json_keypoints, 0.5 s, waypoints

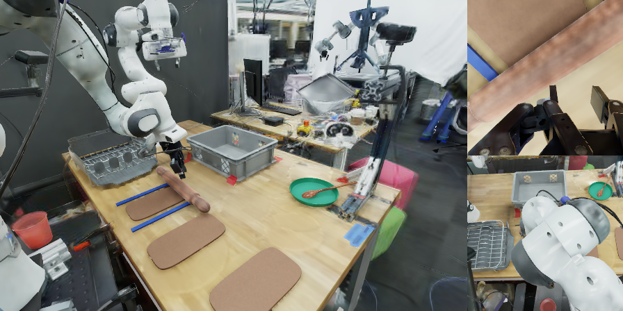R 509 277 85, 19 -4 -98, 51 86 7, 42. Camera 219 -526 546, 51 75 -43, 81 -58 -5
{"arm": {"points": [485.4, 281.5, 202.3, 492.8, 250.7, 82.5, 524.3, 303.4, 86.7]}}

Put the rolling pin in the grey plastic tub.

{"arm": {"points": [494.2, 256.4, 200.7, 471.3, 250.3, 77.4, 529.8, 293.5, 86.3]}}
